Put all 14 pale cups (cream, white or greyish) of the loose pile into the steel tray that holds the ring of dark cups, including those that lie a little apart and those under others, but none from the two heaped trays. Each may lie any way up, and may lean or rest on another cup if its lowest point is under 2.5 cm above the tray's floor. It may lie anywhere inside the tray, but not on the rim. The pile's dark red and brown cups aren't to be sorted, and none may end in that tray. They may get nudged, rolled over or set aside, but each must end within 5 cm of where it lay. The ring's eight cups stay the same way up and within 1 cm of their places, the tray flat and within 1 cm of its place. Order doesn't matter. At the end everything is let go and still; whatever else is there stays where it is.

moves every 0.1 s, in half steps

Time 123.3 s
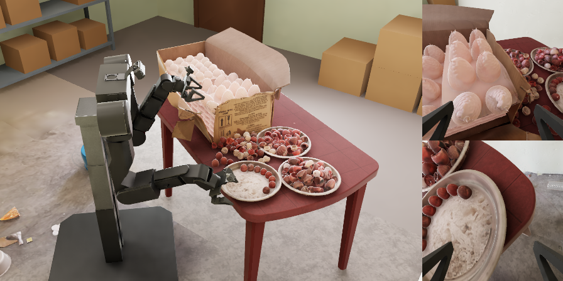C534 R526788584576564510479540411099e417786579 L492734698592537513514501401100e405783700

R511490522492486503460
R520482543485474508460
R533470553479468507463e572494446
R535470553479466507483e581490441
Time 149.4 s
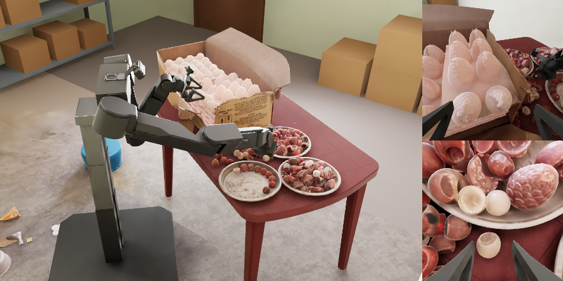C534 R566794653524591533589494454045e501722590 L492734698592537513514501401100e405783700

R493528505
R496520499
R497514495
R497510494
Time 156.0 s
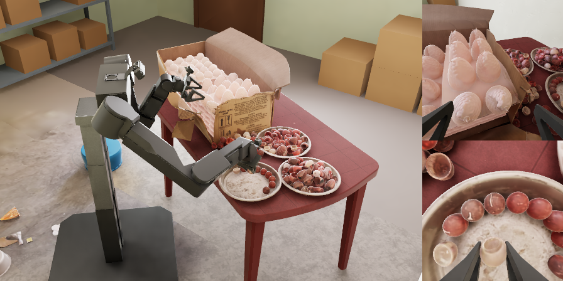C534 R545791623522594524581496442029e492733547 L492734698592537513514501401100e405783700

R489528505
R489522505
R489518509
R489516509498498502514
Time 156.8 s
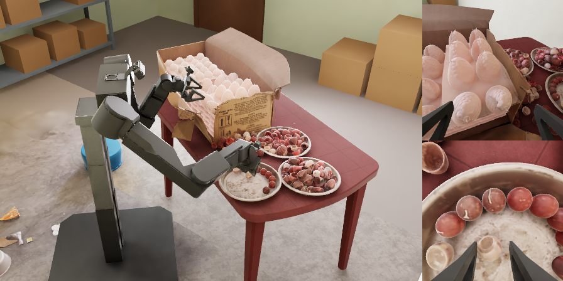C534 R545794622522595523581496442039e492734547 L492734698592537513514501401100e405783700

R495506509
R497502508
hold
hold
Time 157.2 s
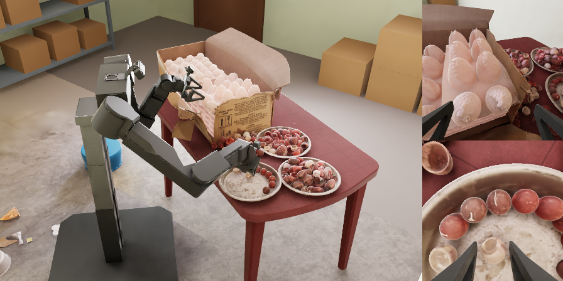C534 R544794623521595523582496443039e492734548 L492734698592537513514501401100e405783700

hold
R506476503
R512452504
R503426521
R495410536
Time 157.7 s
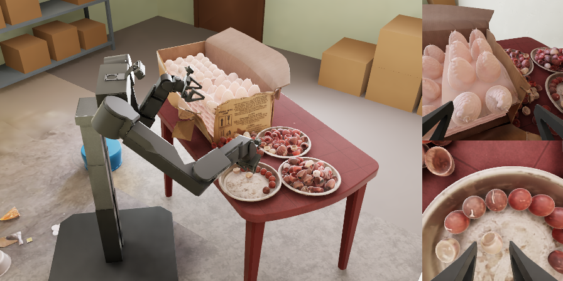C534 R544789624520596520581495442039e493732548 L492734698592537513514501401100e405783700

R474432559506498499510
R462458571506500501510
R454474580506498503506
R451482576504496503500
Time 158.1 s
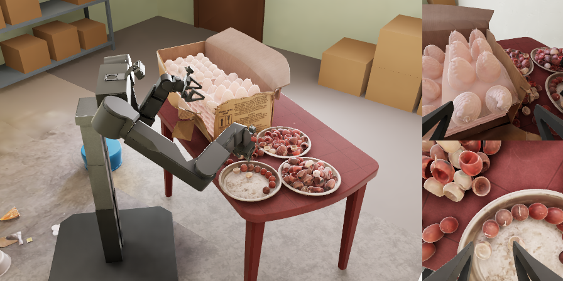C534 R538782634519596521581497441048e495732553 L492734698592537513514501401100e405783700

R452490568e512494542
R448496565504498503500e514492542
R466494542
R473482547502498500500
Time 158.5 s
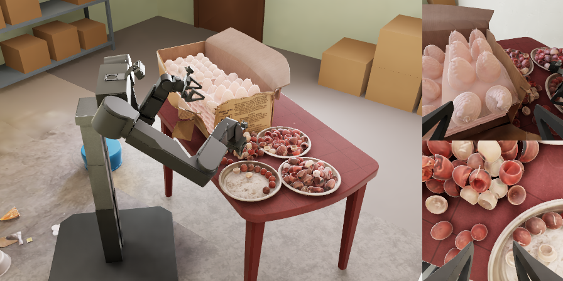C534 R529783646517596522580500440048e496732562 L492734698592537513514501401100e405783700

R468484552
R453484572502496502500e514484557
R464486552504494503500e515476536
R476490539
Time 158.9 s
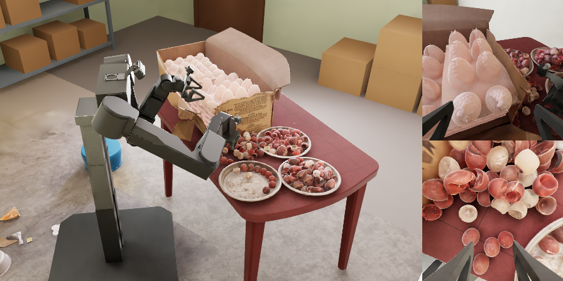C534 R522782656514596522581502441048e498731570 L492734698592537513514501401100e405783700

R483496538500502500500
R471502548
R473500549e508486546
R485504522e509478523
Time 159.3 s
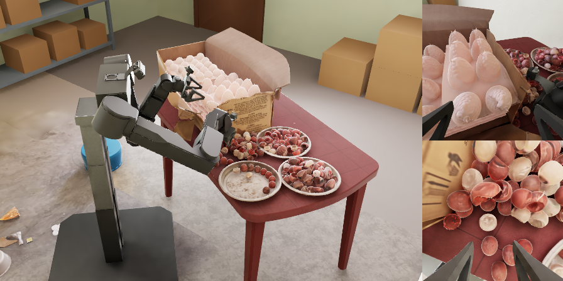C534 R517783664513596523581503441048e499731577 L492734698592537513514501401100e405783700

R501510504
R509508505
R501514508500502502500
R497512510
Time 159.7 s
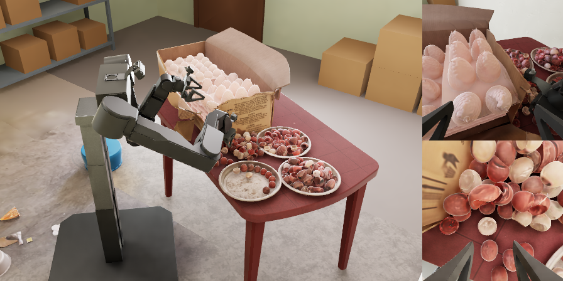C534 R518785665515596522580502440048e499730579 L492734698592537513514501401100e405783700

R497516508e503492510
R495516505e505488511
R500512502
R507500507
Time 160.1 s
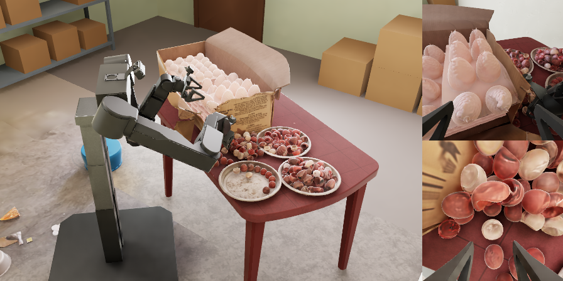C534 R516789666513597522580503440048e499730581 L492734698592537513514501401100e405783700

R505496505
R504496503
R504494501
R504494501
R502494500
R502494500
R502494500
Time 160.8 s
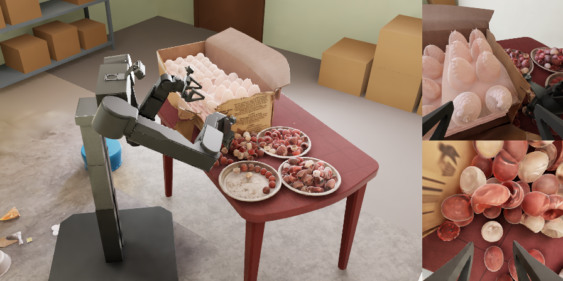C534 R517789667513597522580503440048e499730581 L492734698592537513514501401100e405783700

R502496500
hold
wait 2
R501522506
R505544511
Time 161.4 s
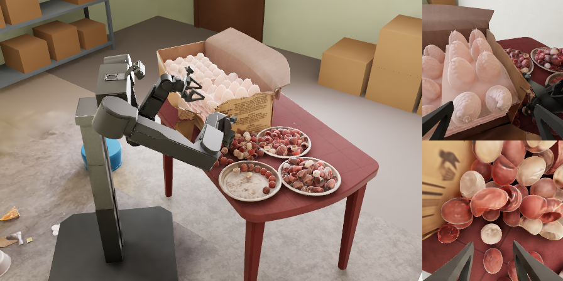C534 R518790668515596523580502440048e499730582 L492734698592537513514501401100e405783700

R503552508
R496552501
R496530499
R498514498
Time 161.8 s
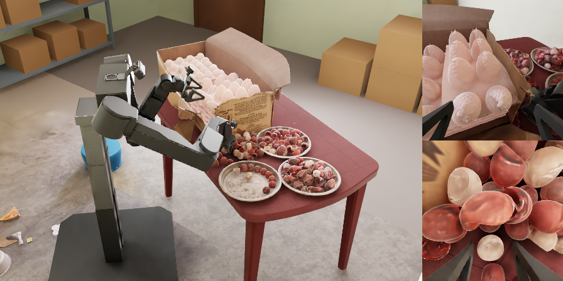C534 R518796668514596522580503440048e498732584 L492734698592537513514501401100e405783700

R496508501500500500495
R496508501500500500495
R494508501500500502492
R494508501500500502492
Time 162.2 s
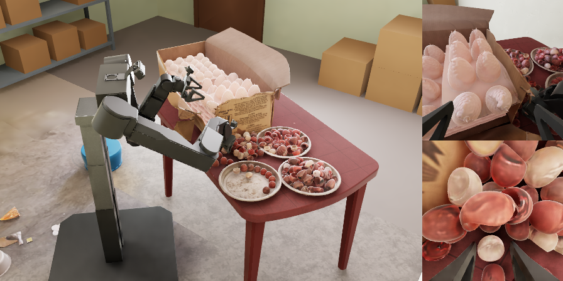C534 R518796668514596523580503440041e498732584 L492734698592537513514501401100e405783700

R496506499500500500492
R498502500500500500492
R500500500500500500492
R500500500500500500492
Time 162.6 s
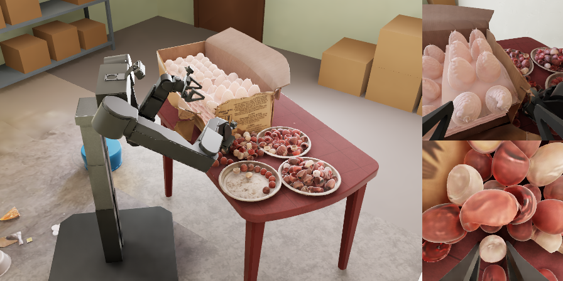C534 R518797668514597522580503440029e497733584 L492734698592537513514501401100e405783700

R500500500500500500492
R500500500500500500495
R500500500500500500495
R503484505500500500506
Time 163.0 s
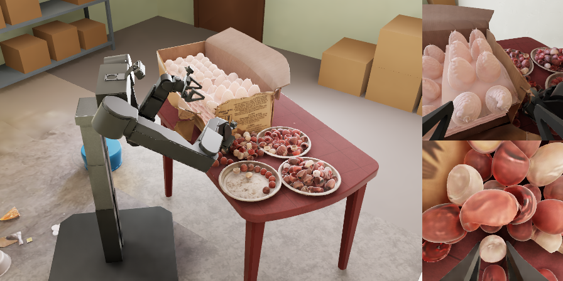C534 R518797668514597522580503440029e497733584 L492734698592537513514501401100e405783700

R509468509
R509454509
R509444509
R507440507
